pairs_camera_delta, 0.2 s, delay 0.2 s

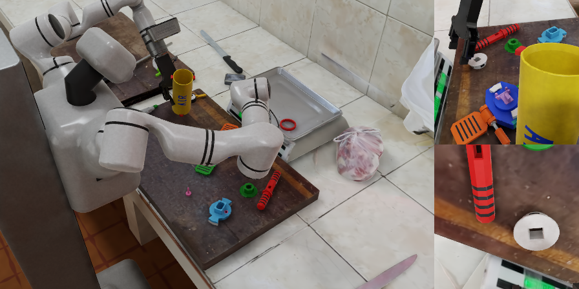R 145 -15 1339, 20 33 93, -91 -28 29, 58. L -112 -146 1386, 43 89 13, -83 45 -34, 58. Camera 1010, 0 -73 -68

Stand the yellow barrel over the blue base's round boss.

R: position x=+0 y=+0 z=+0 rotation rx=+0.0 ry=-0.1 rz=+0.0 grip=+1 | L: position x=+12 y=+5 z=-13 rotation rx=-3.5 ry=-2.3 rz=+0.2 grip=-14
